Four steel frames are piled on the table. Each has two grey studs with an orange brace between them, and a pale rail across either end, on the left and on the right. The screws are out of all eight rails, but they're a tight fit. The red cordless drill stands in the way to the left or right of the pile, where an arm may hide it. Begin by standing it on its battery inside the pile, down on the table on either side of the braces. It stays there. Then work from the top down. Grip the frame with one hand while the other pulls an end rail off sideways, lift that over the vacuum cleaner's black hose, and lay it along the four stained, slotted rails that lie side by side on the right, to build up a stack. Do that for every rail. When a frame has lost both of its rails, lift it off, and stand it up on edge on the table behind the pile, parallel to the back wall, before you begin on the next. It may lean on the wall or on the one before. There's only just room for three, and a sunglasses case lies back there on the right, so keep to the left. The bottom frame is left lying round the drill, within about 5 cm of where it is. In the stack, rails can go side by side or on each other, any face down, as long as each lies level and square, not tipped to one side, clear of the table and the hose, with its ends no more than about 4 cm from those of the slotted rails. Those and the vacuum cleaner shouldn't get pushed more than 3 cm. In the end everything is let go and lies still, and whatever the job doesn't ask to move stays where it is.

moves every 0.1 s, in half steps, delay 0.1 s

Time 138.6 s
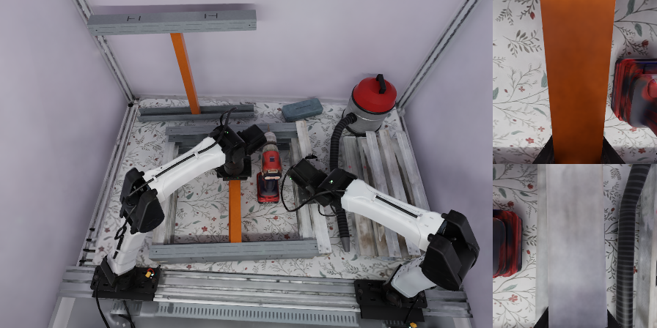C561 R550713345509589544599487506033 L489712357501599514600499503030

R574504497501512512490 L496502500
R573504495499510526490 L496502500
R569502495497510501490
R562500494498512471490
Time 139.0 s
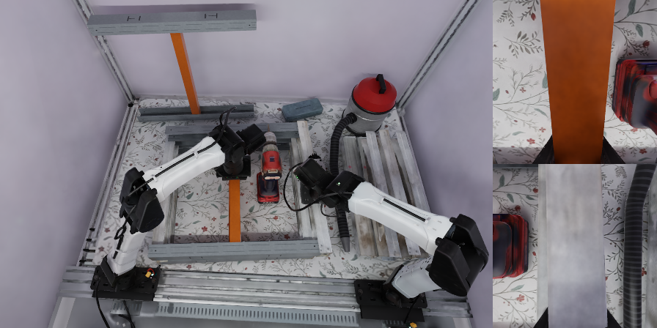C561 R551713345500589545600497506033 L489712357501599514600499502030

R546500497501516450490 L496500500
R542500500503518437490 L496500500
R550500501503518466490
R561502498501516494490
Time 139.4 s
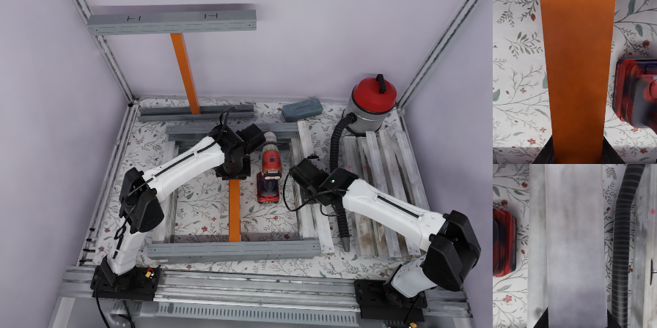C561 R552713345511589544599485505033 L489712357501599514600499502030

R566504496501512516490
R569504495499510530490
R560502495498512508490
R548500496500516480490
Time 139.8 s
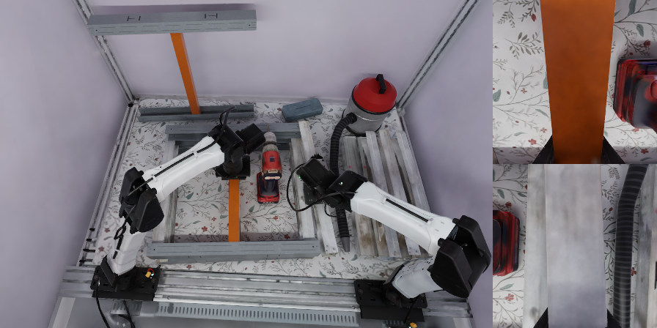C561 R554713345502590545600494508033 L489712357500599514600499502030

R536500499503518457490
R533500500505520443490
R543500503505518467490
R555502500503516495490
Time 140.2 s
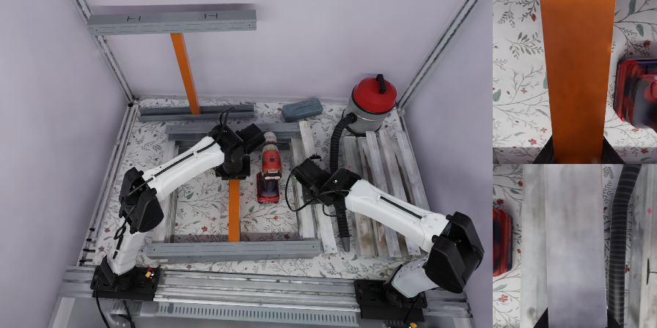C561 R553713345512589544599484506033 L489712357500599514600499502030

R563504497500512520490
R565504498496512536490
R556502498498514510490
R543500498500516482490
